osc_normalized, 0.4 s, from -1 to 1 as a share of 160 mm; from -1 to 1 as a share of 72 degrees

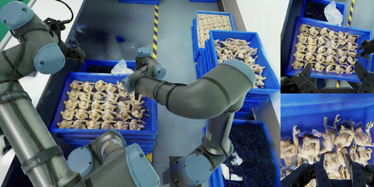R 428 31 659, -32 10 -94, -94 9 33, 43. L 367 301 1031, 29 -7 -95, 18 -98 13, 87. Camera -92 -14 1600, 50 2 -87, 5 -100 0

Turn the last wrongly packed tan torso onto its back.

[0.000, -0.003, -0.057, -0.027, -0.016, 0.013, 0.00, 0.000, 0.000, 0.000, 0.000, 0.000, 0.000, -0.98]
